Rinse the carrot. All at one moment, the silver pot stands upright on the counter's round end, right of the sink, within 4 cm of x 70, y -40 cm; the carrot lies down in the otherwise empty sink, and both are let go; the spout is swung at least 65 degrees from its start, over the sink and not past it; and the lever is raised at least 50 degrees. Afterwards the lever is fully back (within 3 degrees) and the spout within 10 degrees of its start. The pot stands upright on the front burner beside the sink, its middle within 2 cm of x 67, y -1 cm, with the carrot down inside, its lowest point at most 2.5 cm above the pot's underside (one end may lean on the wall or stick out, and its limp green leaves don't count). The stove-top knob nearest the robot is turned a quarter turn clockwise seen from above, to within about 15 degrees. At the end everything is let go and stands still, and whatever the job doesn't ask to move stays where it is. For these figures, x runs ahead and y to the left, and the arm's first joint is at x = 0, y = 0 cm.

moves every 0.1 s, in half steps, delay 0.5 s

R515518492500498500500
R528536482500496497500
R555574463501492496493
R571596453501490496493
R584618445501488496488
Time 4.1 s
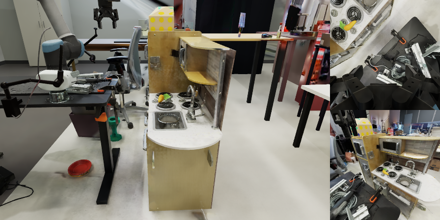C524 R419515574500600499431499427085

R585620446501488496494
R585622443502488494489
R586622445502488494495
R585622443502488494490
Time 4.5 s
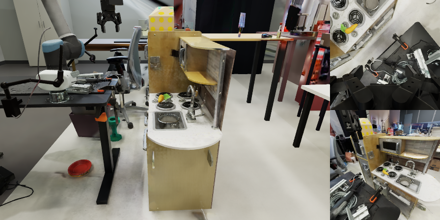C524 R426522570503600499434501425081

R584622445501486496495
R584622445503486497489
R585620446502488494494
R586620445502488494490
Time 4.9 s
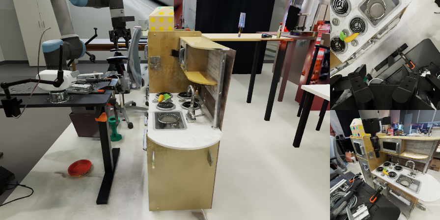C524 R442543559507600499440504420070

R586618442501488493495
R586618442502486494490
R588618443502488494494
R588620443502488494490
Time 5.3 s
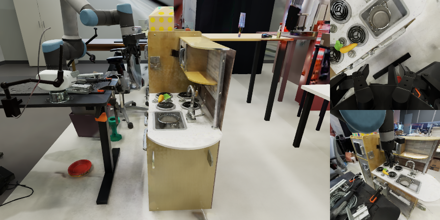C524 R456561550510599500446506416062

R588620443500488494495
R584616445502488494488
R582614447502488494492
R565590458501490496493
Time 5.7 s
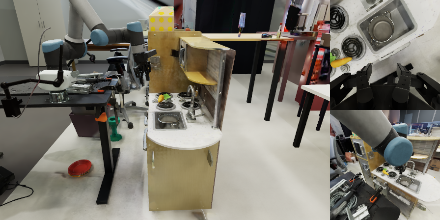C524 R475585539515599503454510412049

R548572468500492497500
R523536485
R508518494
R496504502
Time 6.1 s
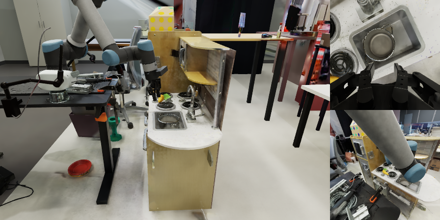C524 R491606528519598505461512408038

R496504502
R497502503
R497504503
R497504503
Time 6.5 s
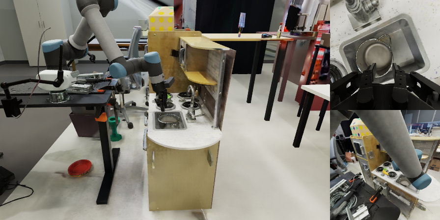C524 R499617523521598506466513407034

R497502500
R499502502
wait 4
R502520494
R506540487
R510574479
R512592473
R508594481
R506584490
R504560495
R504546495
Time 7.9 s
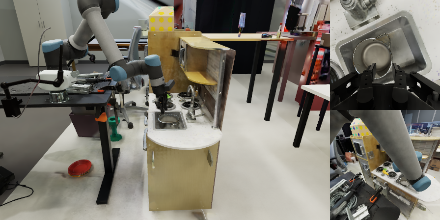C524 R499622522520598506466513407034

R504520495500500500466
R503508497500500500466
R505498497498500499467
R504498495498500499481
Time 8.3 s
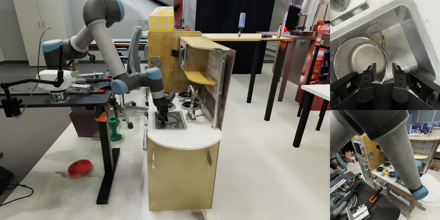C524 R500636520520598506466513407034

R503498497498500499494
R501500498500500500494
R501500498500500500494
hold
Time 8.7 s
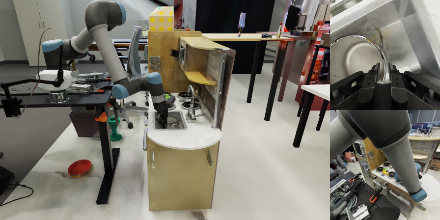C524 R500642519520598506466513407012

hold
hold
hold
hold
hold
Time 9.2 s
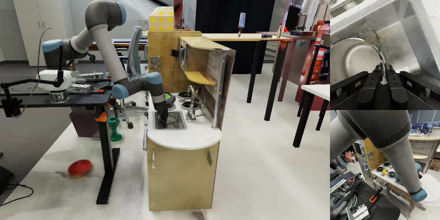C524 R501642519520598506466513407006

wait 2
R500476500
R500454500
R500412500
R500388500
R499386465501508498494
R498406428501518498494
R498444382500528500494
R499468362498532499494
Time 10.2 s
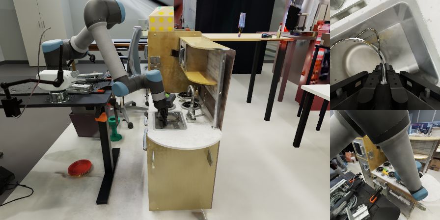C524 R501637519520598506466513407006

R499486350498536499494
R498490351500536500494
R500494355500536500494
R498496357500534500494
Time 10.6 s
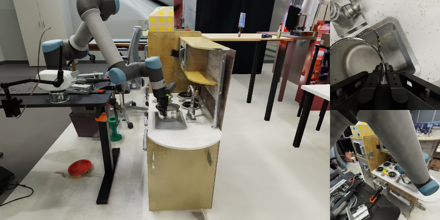C524 R500620511521598505460514410006

R499522394500524500494
R498544428502514501494
R499552470
R499538486
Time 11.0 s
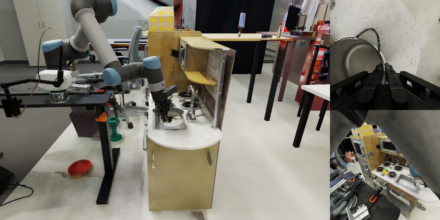C524 R500617485522598500441513420006

R500518500500500500520
R500506500500500500520
R501498498498500499520
R500498500500500500510
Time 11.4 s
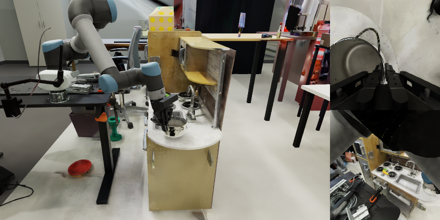C524 R500621467521598497431513429006

hold
hold
hold
hold
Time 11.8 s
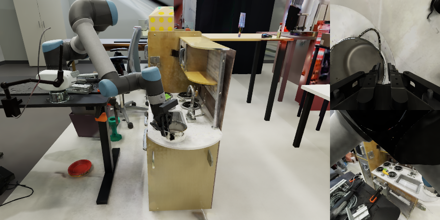C524 R500625466521598498430513429021

R500476500
R500454500
R499412507
R498388514500502500500
